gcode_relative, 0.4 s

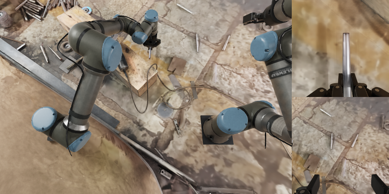R 367 -488 551, 48 0 -88, 0 -100 0, 88. L 584 -62 51, 0 0 -100, 6 100 0, 16. Camera -222 -30 1213, 36 0 -93, 1 -100 1

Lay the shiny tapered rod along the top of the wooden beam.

T2 G91 G1 X14.2 Y20.3 Z15.3 A-0.1 B-0.1 C8.8 S0.0
